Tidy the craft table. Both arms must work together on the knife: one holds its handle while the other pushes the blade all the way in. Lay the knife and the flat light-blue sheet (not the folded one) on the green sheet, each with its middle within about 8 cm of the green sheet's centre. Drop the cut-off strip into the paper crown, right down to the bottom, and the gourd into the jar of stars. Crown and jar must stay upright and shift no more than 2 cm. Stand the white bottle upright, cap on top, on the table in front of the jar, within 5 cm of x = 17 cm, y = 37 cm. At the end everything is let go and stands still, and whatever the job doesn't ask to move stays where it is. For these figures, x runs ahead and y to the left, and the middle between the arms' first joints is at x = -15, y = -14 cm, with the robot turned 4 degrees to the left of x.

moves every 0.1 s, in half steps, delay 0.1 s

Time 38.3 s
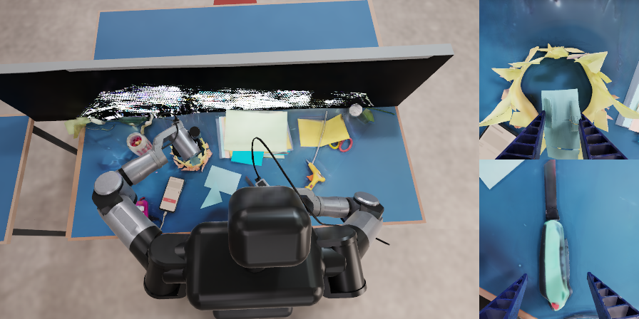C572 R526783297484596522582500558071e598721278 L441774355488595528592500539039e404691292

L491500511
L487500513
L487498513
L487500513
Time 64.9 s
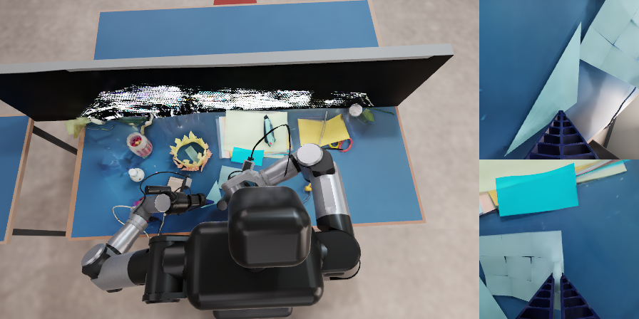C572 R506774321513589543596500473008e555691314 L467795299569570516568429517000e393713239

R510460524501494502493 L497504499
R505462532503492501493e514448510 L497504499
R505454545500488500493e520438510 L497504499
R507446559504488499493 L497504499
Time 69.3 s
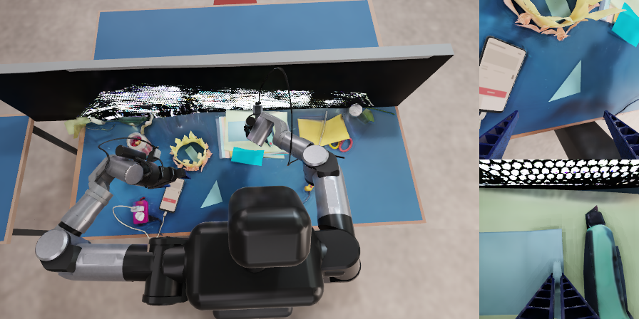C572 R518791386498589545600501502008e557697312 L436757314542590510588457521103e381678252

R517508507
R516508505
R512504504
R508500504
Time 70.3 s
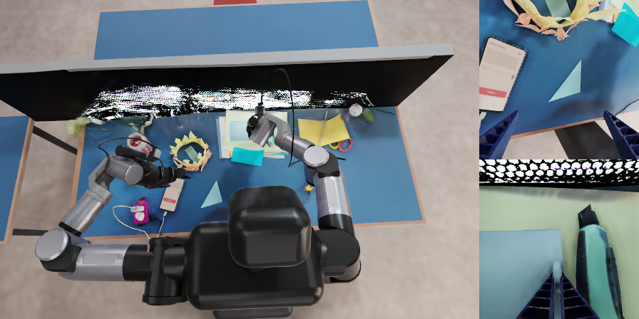C572 R521793386498589545600501502008e558697312 L436757314542590510588457521103e381678252

hold
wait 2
R498500501500500500514
R500500500500500500511
R498500501500500500508
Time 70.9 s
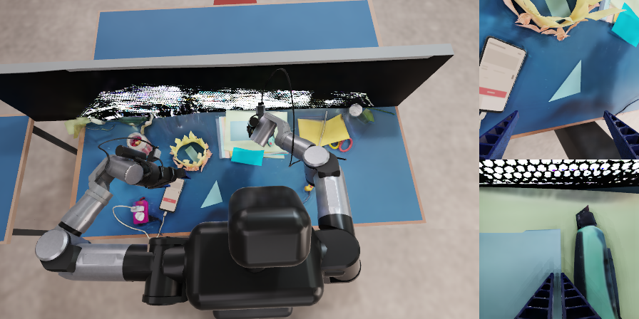C572 R521793386499589545600501502018e558697312 L436757314542590510588457521103e381678252

hold
hold
hold
R500468494
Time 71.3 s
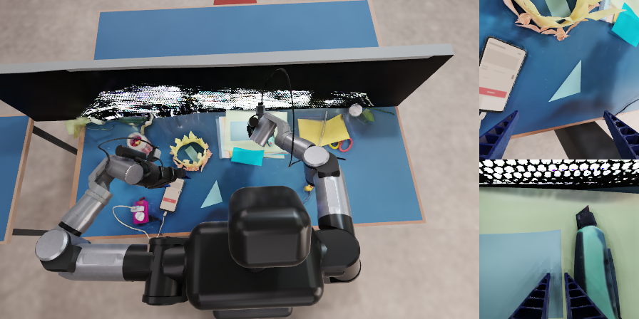C572 R521793386499589545600500502018e560696313 L436757314542590510588457521103e381678252

R502438487
R512418479502498499524
R518418466500498500524
R528416459500498500540
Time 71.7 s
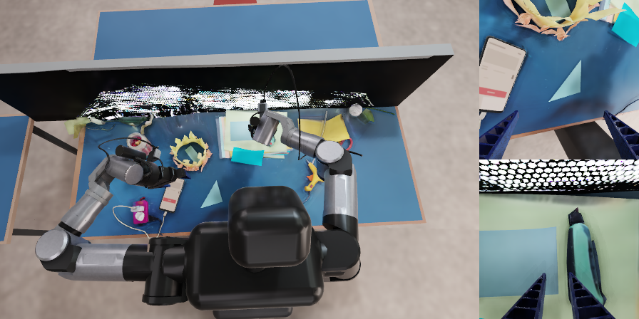C572 R524781383499589545600500501034e568689314 L436757314542590510588457521103e381678252

R529414454500498500533
R530412452500498500540
R530412452501498502535e571460480
R518448471501498502523e544484485
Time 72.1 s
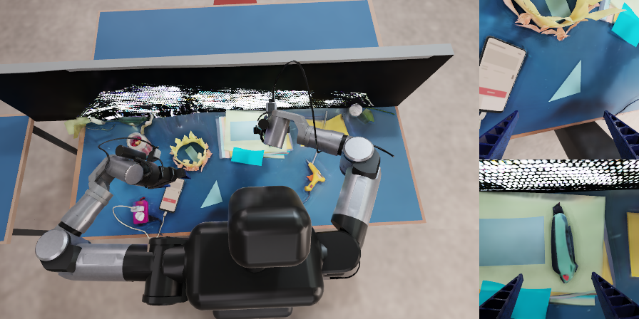C572 R532761372499589545600500502096e582678313 L436757314542590510588457521103e381678252

R502486489501500502508
hold
hold
hold
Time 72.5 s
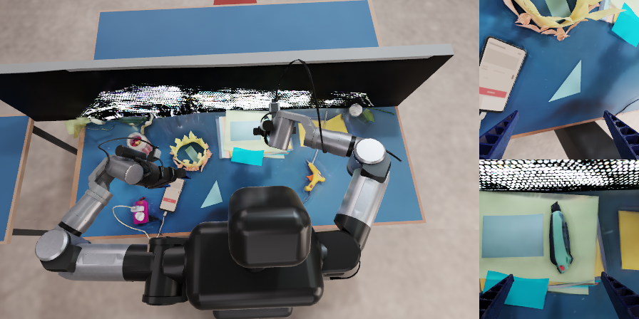C572 R532759371498589545600501502103e587677311 L436757314542590510588457521103e381678252

hold
hold
hold
hold
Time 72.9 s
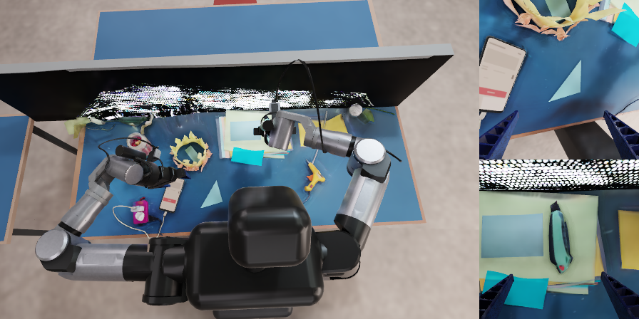C572 R532759371499589545600500502103e587677311 L436757314542590510588457521103e381678252

hold
hold
hold
hold
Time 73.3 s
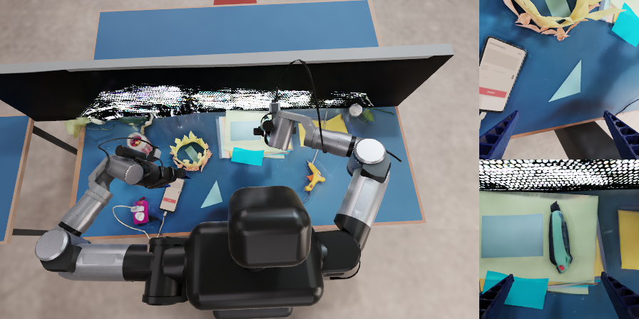C572 R532759371499589545600500502103e587677311 L436757314542590510588457521103e381678252

hold
hold
hold
hold
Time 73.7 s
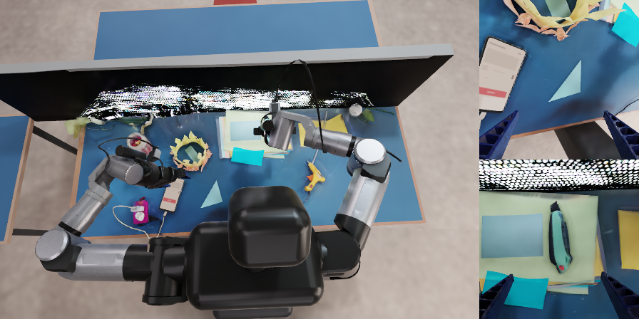C572 R532759371499589545600500502103e587677311 L436757314542590510588457521103e381678252

done
